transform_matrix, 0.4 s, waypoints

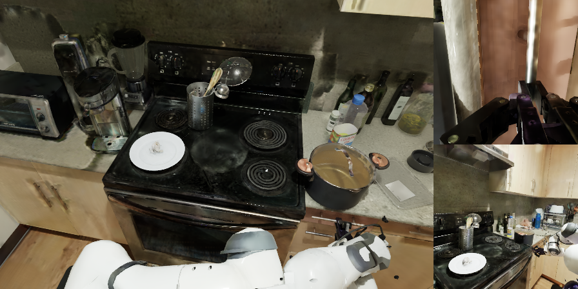R 490 -659 -79, 95 -5 -30, -30 2 -95, 13. Camera -139 -258 877, 72 9 -69, 13 -99 1
matrix: -0.055 -0.300 0.952 0.490 -0.998 0.016 -0.053 -0.659 0.001 -0.954 -0.300 -0.079; gripper: 0.013

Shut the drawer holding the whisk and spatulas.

matrix: -0.071 -0.282 0.957 0.504 -0.997 0.023 -0.068 -0.657 -0.003 -0.959 -0.283 -0.081; gripper: 0.000
